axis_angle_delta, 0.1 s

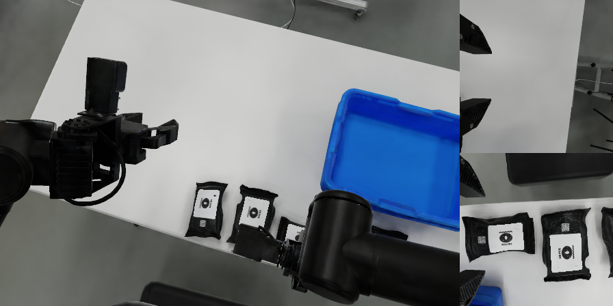R 274 -124 114, 22 -5 -97, 97 -3 22, 90. L 401 201 263, 57 -13 -81, -1 -99 15, 59. Camera 152 -1 1013, 29 8 -95, 25 -97 0

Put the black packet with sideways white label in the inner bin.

right position: 0.7 -0.5 -3.3; rotation: -0.98 0.14 0.17 0.6; gripper: 8.9
left position: 0.0 0.0 0.0; gripper: 5.9
